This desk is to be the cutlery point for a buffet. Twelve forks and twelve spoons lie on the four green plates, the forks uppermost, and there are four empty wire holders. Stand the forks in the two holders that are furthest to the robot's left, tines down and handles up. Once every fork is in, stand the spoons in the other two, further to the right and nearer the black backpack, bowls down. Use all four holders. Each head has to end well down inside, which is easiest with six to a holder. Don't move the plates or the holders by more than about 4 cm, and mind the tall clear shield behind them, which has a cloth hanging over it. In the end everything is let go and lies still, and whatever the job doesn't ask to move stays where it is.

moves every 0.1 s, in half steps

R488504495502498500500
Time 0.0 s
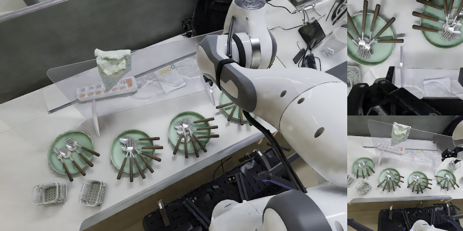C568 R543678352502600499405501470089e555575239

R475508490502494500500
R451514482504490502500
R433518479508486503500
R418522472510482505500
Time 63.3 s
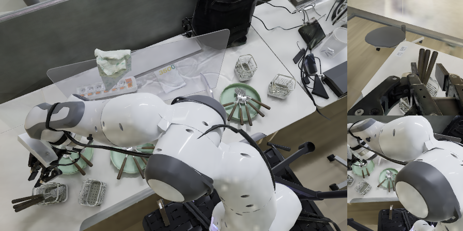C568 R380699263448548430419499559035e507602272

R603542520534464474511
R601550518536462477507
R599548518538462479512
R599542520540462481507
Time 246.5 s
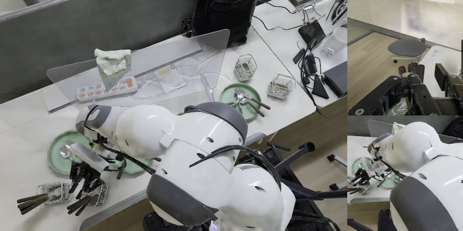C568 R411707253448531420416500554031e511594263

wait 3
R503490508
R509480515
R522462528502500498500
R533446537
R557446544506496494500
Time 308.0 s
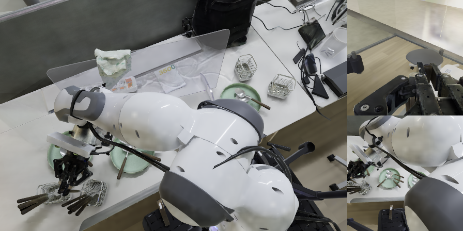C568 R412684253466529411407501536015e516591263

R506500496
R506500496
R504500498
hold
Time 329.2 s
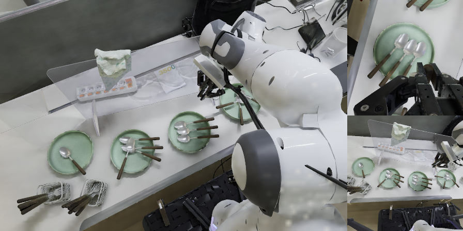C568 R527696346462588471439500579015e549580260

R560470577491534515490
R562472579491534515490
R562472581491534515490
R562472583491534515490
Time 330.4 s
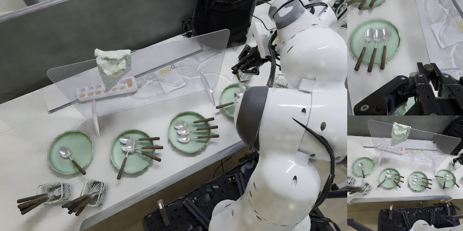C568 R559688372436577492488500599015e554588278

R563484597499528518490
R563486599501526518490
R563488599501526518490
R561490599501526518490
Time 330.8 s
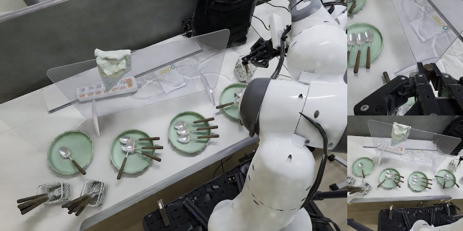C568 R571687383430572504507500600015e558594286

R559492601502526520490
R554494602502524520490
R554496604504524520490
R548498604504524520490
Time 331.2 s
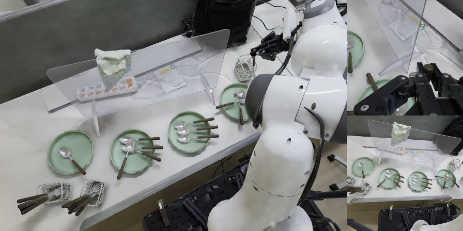C568 R580687395427567517523501597015e563601292

R541498599505520518490
R531498591505516516490
R522496580507514515490
R515496569507510515490
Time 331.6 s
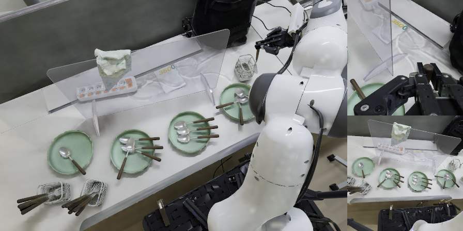C568 R586688404426562525533501594015e568607297

R507496563507508513490
R504496558507506511490
R500496554507504509490
R498498552507504509490
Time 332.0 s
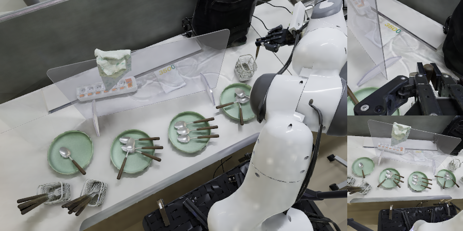C568 R587688409425560528537502593015e569610298

R498496548506504506490
R495498544506504506490
R491498543506502506490
R489498539508500507490
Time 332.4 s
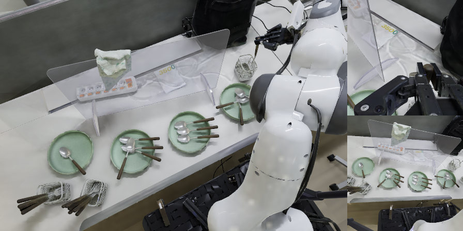C568 R587689411425560530539502592015e570611299

R491496535508500507490
R496494532508500505490
R498494530508500505490
R498492528508500505490
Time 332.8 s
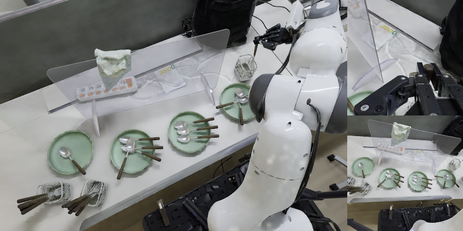C568 R586689412425559530539502592015e570611300

R496492528508500507490
R498494524506500504490
R501498516
R501500508
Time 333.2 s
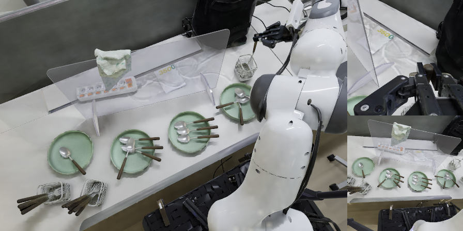C568 R586688415424557532539500592015e571613300

hold
hold
R496496498
R496498496
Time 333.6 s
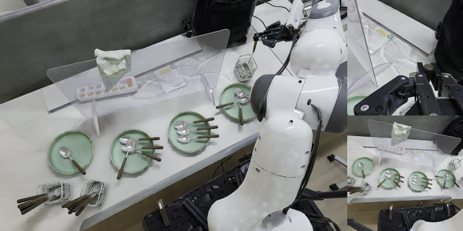C568 R586688416424557532539500592015e571614301

R498498496
R498498496
R498498496
R498498496
R498498496
R498498496
R498498496
R498498496
R498498496
R498498496
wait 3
R498510506
R495520514
R499548512
R505576510
R507572511
R513578511
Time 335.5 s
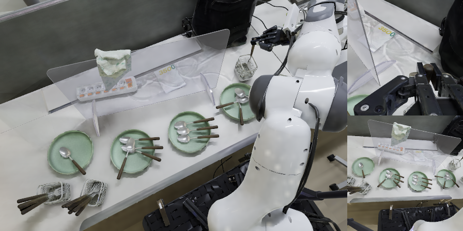C568 R585695415423557530539504592015e572616302

R517572513506500498490
R519566513508500497490
R517552515508500497490
R515546515508498497490
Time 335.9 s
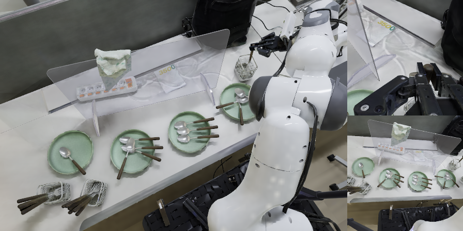C568 R586703414423557530539504592015e573620304

R513540517508498497490
R513538519508498497490
R515538519508500497490
R515534519508500497490
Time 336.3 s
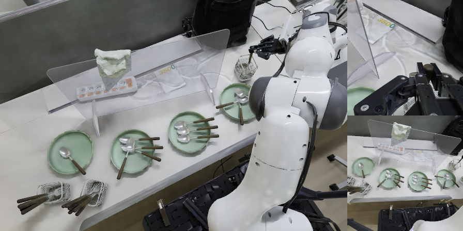C568 R586706414423556530539504592015e573621304

R513534519508500497490
R513532519508498497490
R513534519508498497490
R513528519508498497490
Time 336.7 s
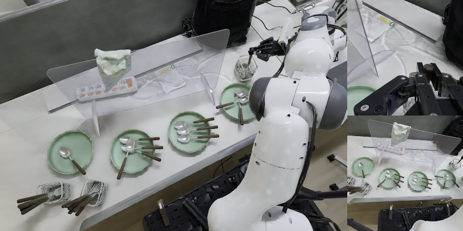C568 R587709413423556530539504592015e574622305

R513524519508498497490
R511518519508498495490
R511516519508500495490
R511514519506500494490
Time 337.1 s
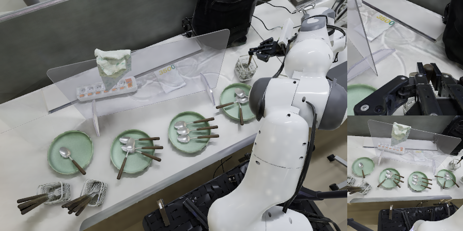C568 R587710414423556530539504592015e574623305

R509514519506500496490
R507514517506498496490
R505512510
R506508506
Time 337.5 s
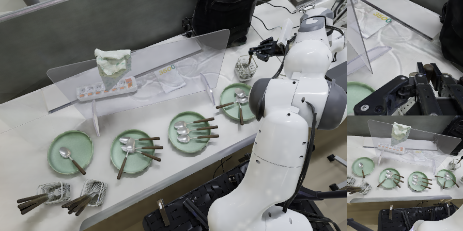C568 R588712416424557531539501592015e575625306

R504502502
hold
R498496500
R498496500
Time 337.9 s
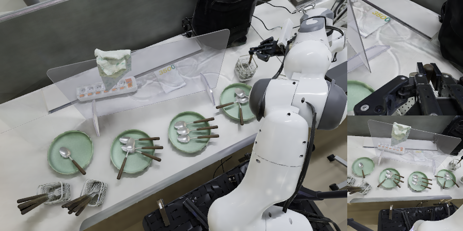C568 R589712416424557532538500592015e575626306

R496498498
R498498498
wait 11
R498498496498500502515
R498498496498500502515
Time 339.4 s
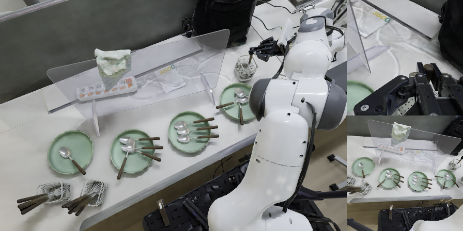C568 R589712416424557532538500592020e575626306

R498498496498500502515
R498498496498500502506
hold
hold
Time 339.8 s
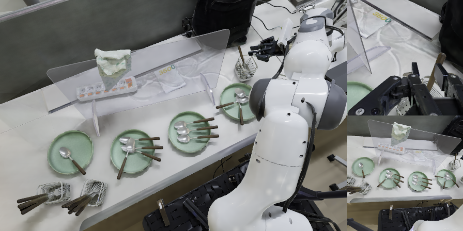C568 R588712416424557531538501592030e575626306

hold
hold
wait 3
R506488496
R512476495
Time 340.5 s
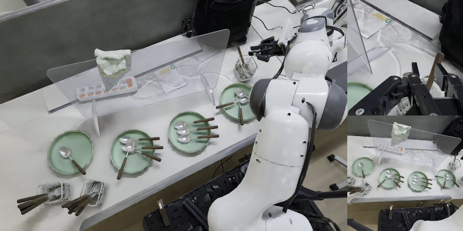C568 R589711416423556531538501592030e575625306

R515454483
R516438471500496496500
R498440448498490494500
R475450428497486492500
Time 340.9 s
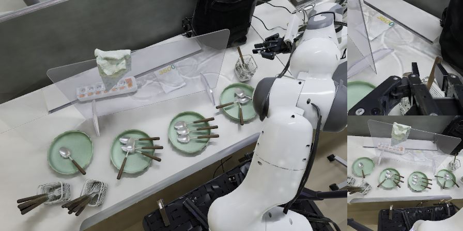C568 R590704412423557529536501593030e575621303

R458462419497484492500
R443480411499482490505
R435492409501480490505
R433500407503478490500
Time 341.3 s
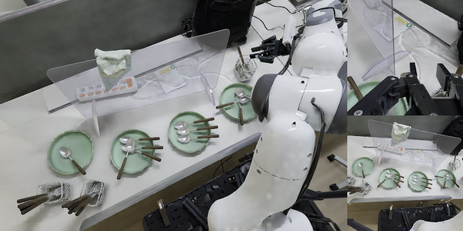C568 R584700403422559522529503596035e571612300

R433506409503478488500
R435508411505478488500
R438510415505478486500
R438510417505478486508
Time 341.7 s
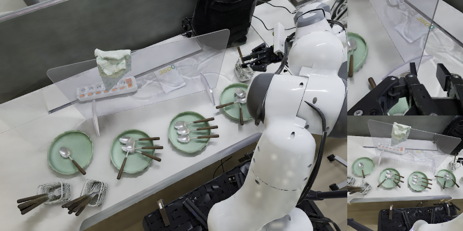C568 R572701389422562511517504599037e565603294

R438510419507478484508
R438510421507478484506
R437510425507478484500
R437508425507476484500
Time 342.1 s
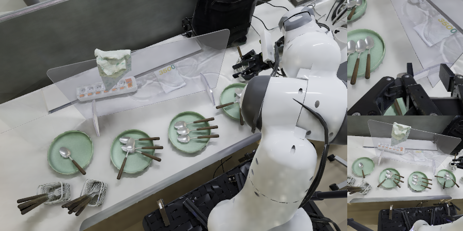C568 R561702378424565501505504600044e559597289

R439508427509476485500
R437508431509474485508
R435508433509474485508
R435508435511472487505
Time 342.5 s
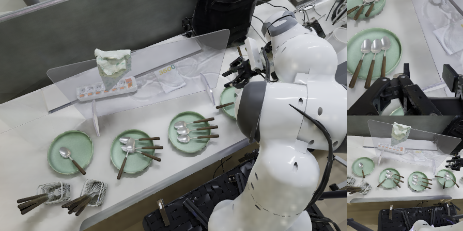C568 R550703367428569491492504600052e555592283

R432508439511470487500
R432508441511470487500
R434508443511470485500
R432506445513470485507
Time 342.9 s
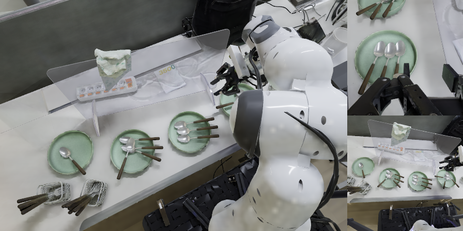C568 R538704358433572481477505597053e551588277

R430506447513468487507
R430506449513468487506
R429506453515466489500
R431506455515466489500
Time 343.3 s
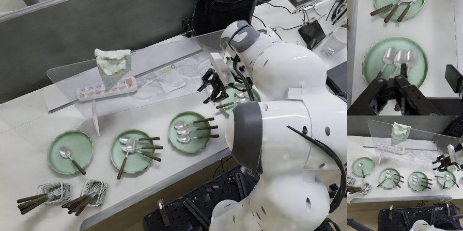C568 R526705349441575472462504592059e548585271

R431506457515466489500
R429506459515466489508
R429508461515466489508
R427508462515466489505
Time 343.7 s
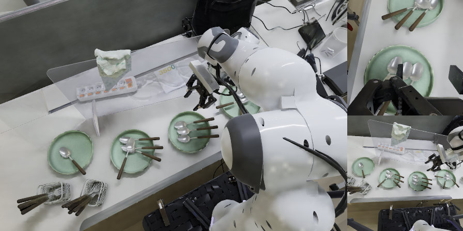C568 R515706342448578466449504586068e546583267

R426508464515466491500
R426508468515464491500
R426508470515464491500
R426508472517464493508
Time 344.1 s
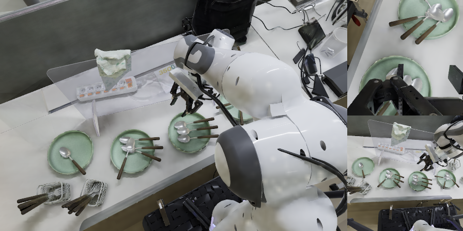C568 R500707334459582459432503573068e542582264

R424508474517464493508
R422508474517466493506
R422508476517464493500
R419508478516464495500
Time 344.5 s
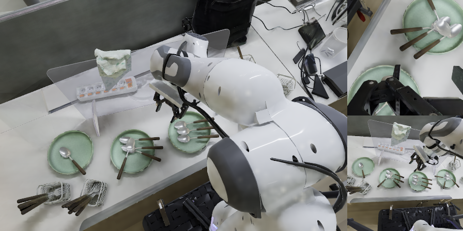C568 R488708327470585456420502560075e538582263

R419508480514464495500
R417508486516464495508
R413510489516462495508
R412512493516464495505
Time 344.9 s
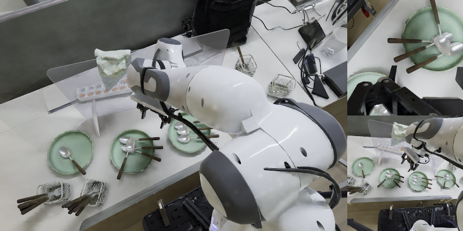C568 R476708320480588456410501544083e535582261

R408516495514464497500
R406520499514464497500
R408524501514464497500
R406526501514462497507
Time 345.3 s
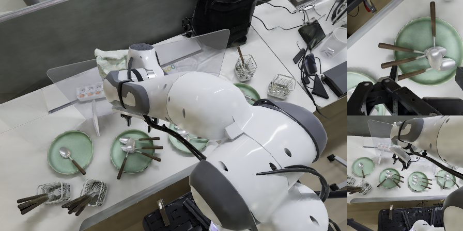C568 R463709315489590458404501526083e530584261

R402526501514462499507
R402526501514462499505
R400526500514462501500
R398526500514460501500
